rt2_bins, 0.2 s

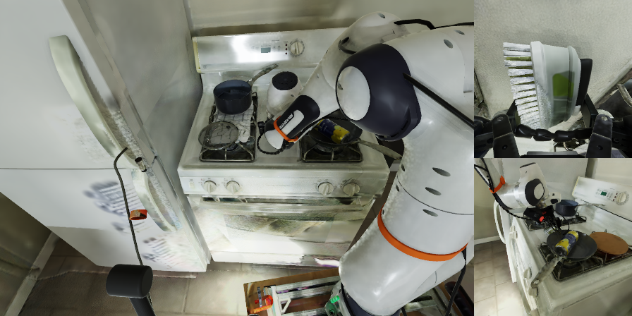R 596 112 35, 42 -2 -91, -5 100 -4, 63. Camera -149 286 700, 69 -1 -72, -11 -99 -9

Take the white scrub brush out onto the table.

0 128 128 124 128 128 128 184
